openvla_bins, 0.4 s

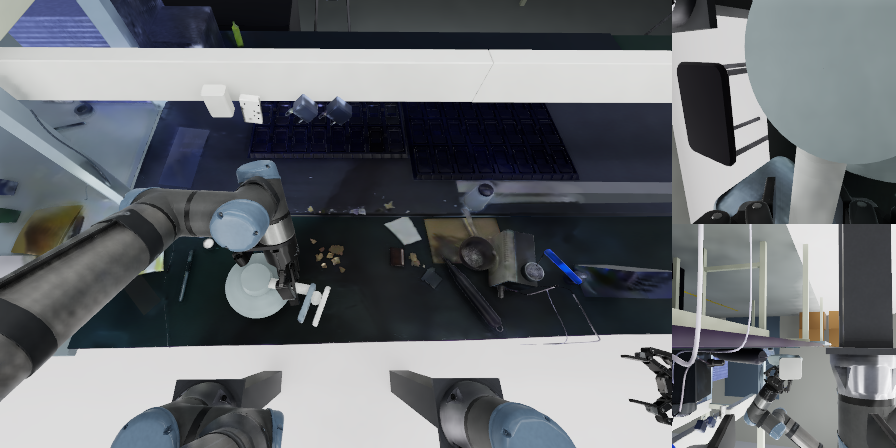R 667 352 612, -96 -12 26, -22 89 -40, 88. L -99 171 645, 16 87 48, 0 -48 88, 40. Camera 746, 1 -42 -91

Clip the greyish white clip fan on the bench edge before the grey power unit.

128 128 128 128 128 128 255 128 119 117 146 139 169 0
